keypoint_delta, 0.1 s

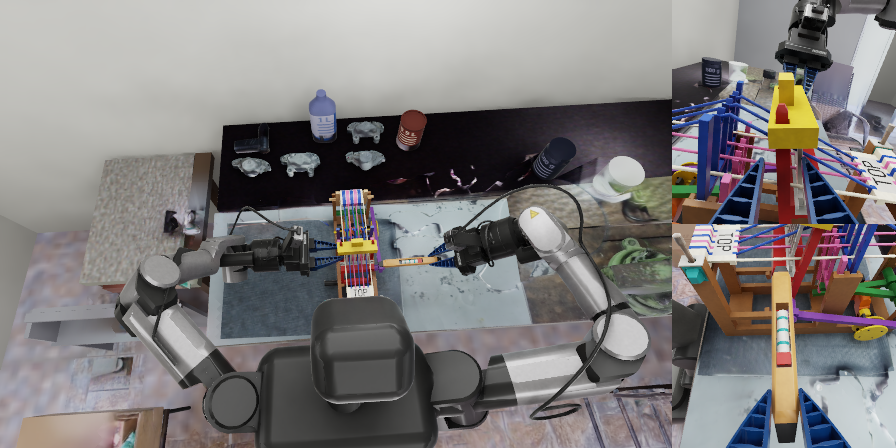R 241 958 300, -70 71 -5, -7 0 100, 20. L -10 949 317, 100 0 6, 6 -23 -97, 28. Camera 1133, -2 92 39, 100 2 0

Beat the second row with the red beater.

R500500500498500520501500480 L500501500500501504500499495
